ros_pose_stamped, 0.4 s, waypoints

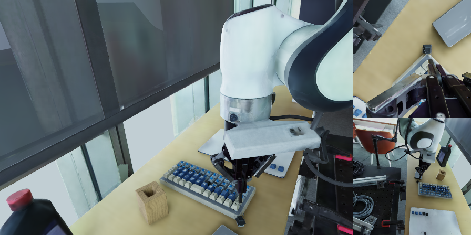R 471 197 111, 1 0 -100, 74 67 1, 8. Camera 352 557 450, 56 -72 -41, -81 -57 -9
pose: {position: {x: 0.4712, y: 0.1969, z: 0.1114}, orientation: {x: 0.404, y: 0.915, z: 0.003, w: 0.002}}
gripper: {position: 0.0076}

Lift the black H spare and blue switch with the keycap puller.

pose: {position: {x: 0.4735, y: 0.1936, z: 0.1114}, orientation: {x: 0.410, y: 0.912, z: 0.001, w: -0.001}}
gripper: {position: 0.0000}
